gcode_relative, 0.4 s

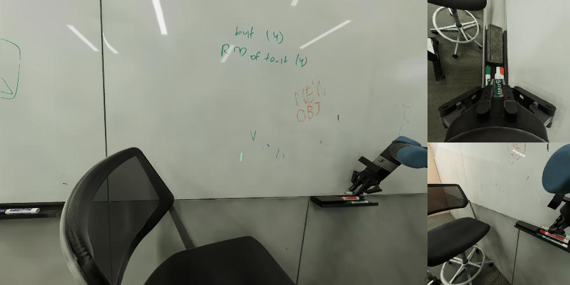R 622 -371 74, 38 27 -88, 92 -18 34, 17. Camera 133 553 399, 92 -35 -16, -35 -94 6

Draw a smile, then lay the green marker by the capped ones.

G91 G1 X1.3 Y-1.1 Z-5.0 A0.1 B0.1 C0.1 S31.9
